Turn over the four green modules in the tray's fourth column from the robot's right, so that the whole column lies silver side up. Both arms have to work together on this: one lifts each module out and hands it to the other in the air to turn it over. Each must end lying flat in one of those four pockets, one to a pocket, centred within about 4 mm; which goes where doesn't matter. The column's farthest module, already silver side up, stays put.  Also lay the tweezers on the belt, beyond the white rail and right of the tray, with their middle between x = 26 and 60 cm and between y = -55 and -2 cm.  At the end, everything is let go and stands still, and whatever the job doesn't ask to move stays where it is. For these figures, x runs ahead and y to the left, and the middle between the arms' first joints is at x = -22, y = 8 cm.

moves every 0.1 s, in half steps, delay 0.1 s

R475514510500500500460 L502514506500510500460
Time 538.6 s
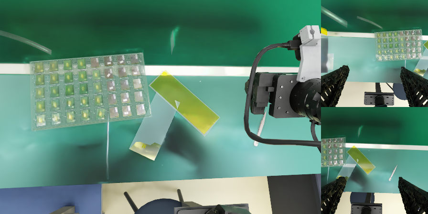C574 R564603288496587549600500507094 L429605282499589546600498505094

R451528521498500500460 L505526512500522498460
R432538528498500500460 L507536518502530498469
R432534536502504500476 L511536523504536496489
R439534542504508498485 L514534529506540494494
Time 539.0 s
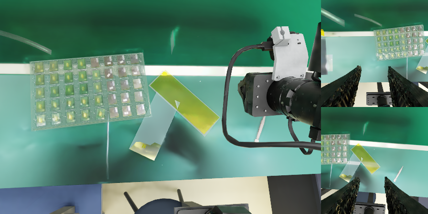C574 R555608289493589546599501512040 L428610282502590544600498499047

R441534544506510498500 L516532529508542495500
R439536546504510498500 L516534531508544495500
R439536546506510500500 L518536529508544495500
R439534546506510500500 L518534531508544493500
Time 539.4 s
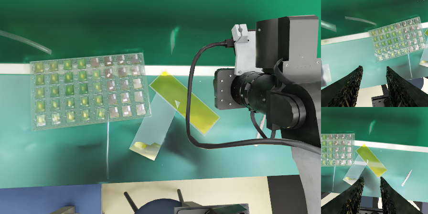C574 R544615293493589544599501513032 L429616285511590543598497482045

R437538544506510500500 L518534529508544493500
R433538546506510500500 L518534529508544493500
R433538544504510500500 L518534525508544493500
R433540544504510500500 L518536525507544492500
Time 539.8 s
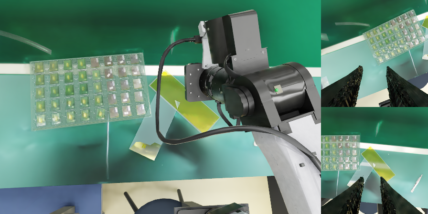C574 R533622298494590543599501513032 L430622289520589541593495465045

R433540544504508498500 L519536523507544490500
R433540542506508500500 L521538523507544490500
R433540542506506500500 L521538521507544490500
R431540542506506500500 L521538519507544490500
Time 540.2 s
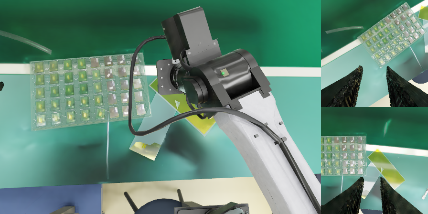C574 R521630302494591541599500513032 L431628292529588537585494448045

R431540542504506500500 L521536519507542490500
R429540542504506500500 L521538517507542488500
R427532543508506503500 L521538515505542488500
R425524545510506503500 L521538515505542488500
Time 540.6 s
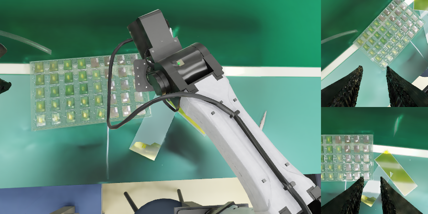C574 R511640306496592538599499513032 L432635295536588532574494433045

R425524545510504503500 L521536515505542488500
R423528545508504503500 L521532517507542488500
R427534541506504502500 L521526519507540488500
R427538539506504502500 L521522521509540489500
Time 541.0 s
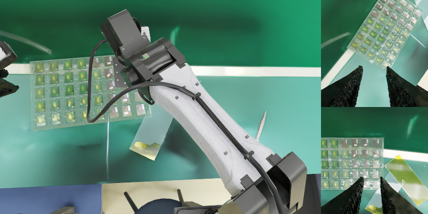C574 R500648310495593537599500514032 L432643297543587524561492421045

R425540537506504502500 L521520521509540489500
R426540535506504502500 L521520519507540486500
R428544533506502502500 L525522518505542486500
R430546532504502502500 L529524514503542486500
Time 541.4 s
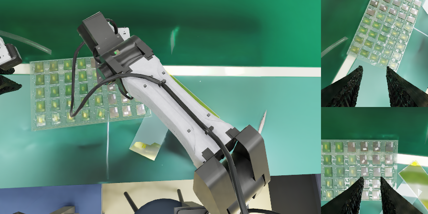C574 R490657314495593536599500515032 L432649301547586519547494412045

R436546530 L532522504499540486500
R450530525 L532512496497532484500
R459528517504502500500 L531506492495528484500
R465522516 L529504492495524484500
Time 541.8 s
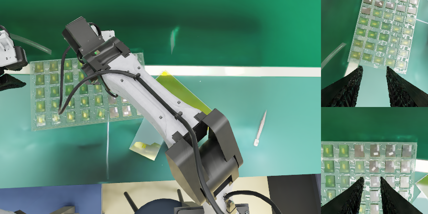C574 R482665316494594534599500515032 L432655305549586513532496405045

R465522518504502500500 L529502492495522484500
R469526512 L531504490493520484500
R473522510 L529500488491516485500
R475518510502502500500 L529498486491514485500
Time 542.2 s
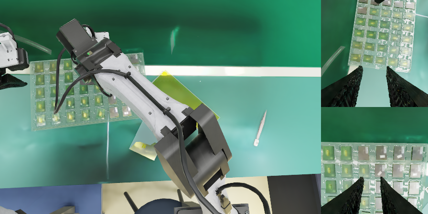C574 R478669317494594534599500516032 L432657306551586510523497403045

R477512513 L529496486491512485500
R477512513 L527498484491512485500
R478514507 L527500486489512485500
R478516507 L527500486489512485500
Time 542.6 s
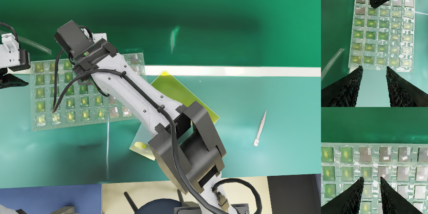C574 R477671317495594534599500515032 L433658307551585508519498402045

R480510507 L527496484489508485500
R484504507 L525492482489506485500
R485500509 L525490482489504485500
R485500509 L525490482489504485500
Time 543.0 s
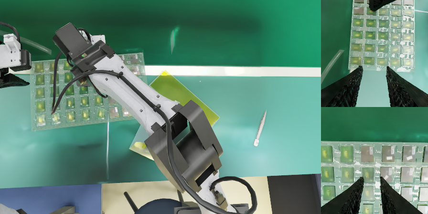C574 R476673317495594533599500515032 L433659307552585507516498401045

R485500509 L525490482489504485500
R485500509 L523492481489504487500
R490502505 L519494483491502489500
R496502504 L511494487492500493500
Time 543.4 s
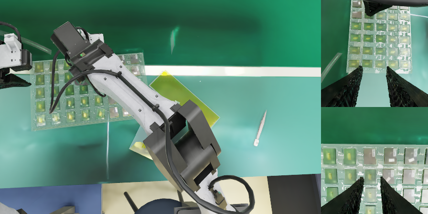C574 R474673318494594534599501515032 L435658306555583504514495401045

L505496490
R502500504 L502498496
hold
hold
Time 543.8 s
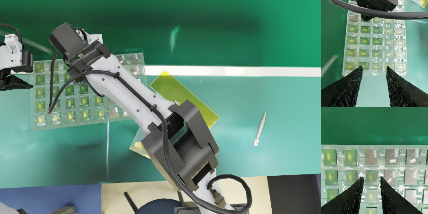C574 R474673318495594535599500515032 L436658305557582501514492401045

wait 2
R502506498498498500500
R502512498496498498500
R500518496
R502522496494498498500
R502522494494498496500
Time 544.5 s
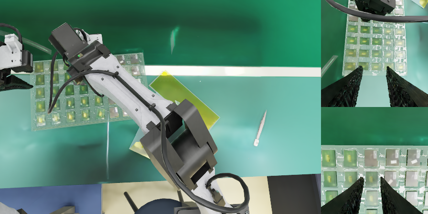C574 R474674318495594535599500515032 L436658305557582501514492401045

R502516494
R502510494
R503506492
R503508492
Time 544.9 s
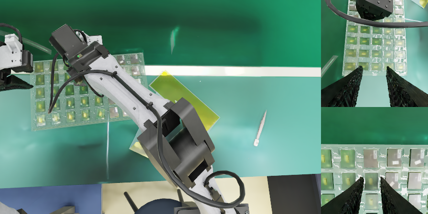C574 R474676319496594534599499515032 L436658305557582501514492401045

R503506492
R503506492
R503506492
R502506494
R503506492
R502506494
R502506494
R502506494496500500484
R502506494496500500484
R504506494496500498491
R504506494498500498493
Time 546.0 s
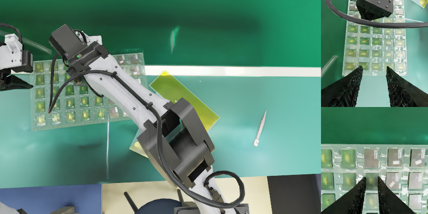C574 R473676318496594534599499515023 L436658305557582501514492401045

R502506496498500500493
R502504498498500500494
R502504496498500500504
R502504496498500500490
R502504496
R502504496498500500504
R502504498
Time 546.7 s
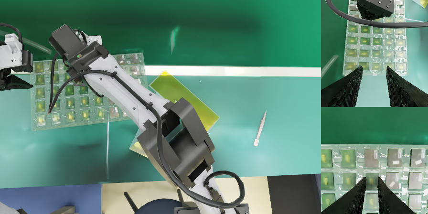C574 R473676318496594534599499515023 L436658305557582502514492401045

R502504498
R502504498498500500490
R502504498
R502504498498500500504
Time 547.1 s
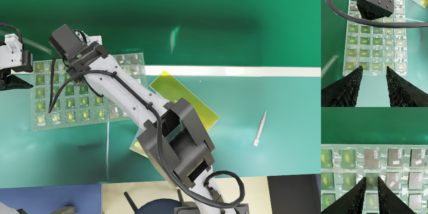C574 R473676318496594534599499515023 L436658305557582502514492401045

R502504498
R502504498500500500490
R502504498
R502504498500500498504
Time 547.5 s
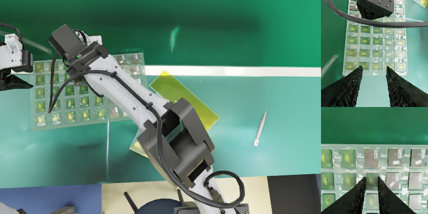C574 R473676318496594534599499515023 L436658305557582502514492401045

R502490500502500500500 L519488491501498490500
R500474502504500502490 L539476482503496482500
R496454504508500507490 L558466476504494472500
R494434506509500511504 L572454471504492466500
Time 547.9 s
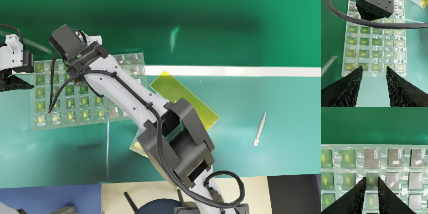C574 R473676318496594534599499515023 L438658304559581501514491401045

R494418506507500520500 L574442479508490462500
R494402504502500530490 L573438481511488461500
R492390503499502544490 L571442481509488460500
R490380499497500554504 L571444483509488458500
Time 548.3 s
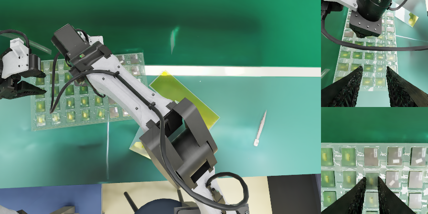C574 R474676318491595531599504515023 L447654300569572503516489402045

R486374499498500562500 L569446484509488458500
R481372509500502566490 L567448486509488458500
R475372516503504570490 L565448488509488458500
R471372518505504572504 L565448490511486459500
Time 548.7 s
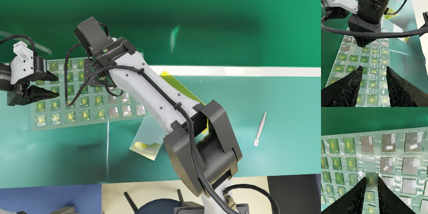C574 R477670313474595519596524511023 L456650297579560507519487403045

R471372516505504572500 L563448492511486459500
R471370516507504573490 L561448494511488459500
R475368516509504573490 L556450498513488459500
R477366515509504573504 L554454497511488457500
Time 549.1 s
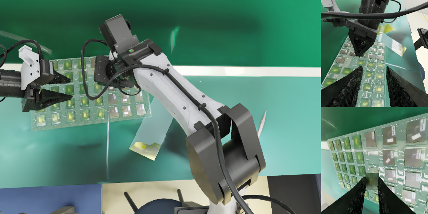C574 R479666311452587512587548503023 L465647296587548513522485404045

R481366513509504575500 L548456499511488459500
R481364513511504575490 L544454503513490461500
R486364507511502575490 L536454504512492465500
R488364507511502573504 L532456504514494469500
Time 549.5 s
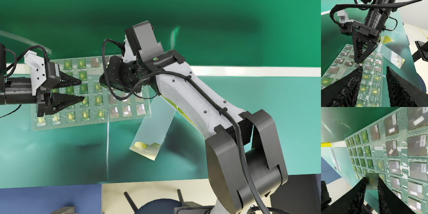C574 R481662308431572507572569492023 L472645295592535518526482405045

R492362505513502573500 L526458504514494471500
R496362504513502573500 L524460502514496473500
R500364500515500573500 L520460501514498477500
R504364498515500573490 L518460503515500479500
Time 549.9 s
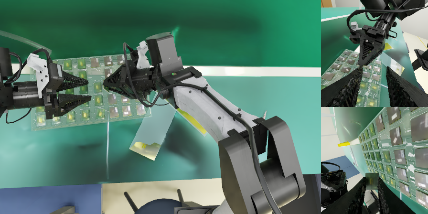C574 R483659304415553506551584481023 L475644295594526523528479407045

R506364496517500571490 L518462499515502481500
R508364495520500567504 L516464495513502481500
R508362497524498564500 L516464493515502483500
R510362497528498560500 L514464493515502483500
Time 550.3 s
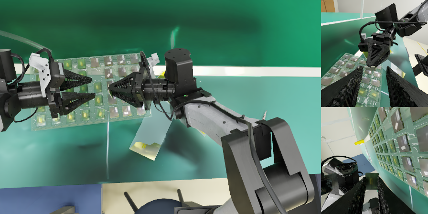C574 R487656300405530507527591469023 L478644296595520525529477407045

R512372497529498554500 L514464493517502485500
R514390493525498550490 L514462493517504485500
R510410497524498536490 L518464493517504489500
R506418498526498526504 L522468493517506491500
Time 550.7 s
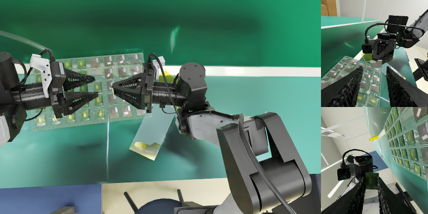C574 R489649298401510509506594467023 L479642297595514527530476408045

R502418502531498518500 L523476491514506495500
R502430504529500514490 L521484491512504497500
R502440506525500512490 L519490491508502497500
R504446506523500510504 L518496493508500499500
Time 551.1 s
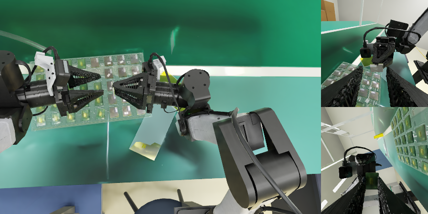C574 R489645298400503509501595469023 L483639297596511525527478406045

R502452506522500507500 L516498497508500499500
R502460506518502505490 L508500499508498501500
R500464506516502505490 L502504500506496500500
R500468504514500505504 L500504498506496500500
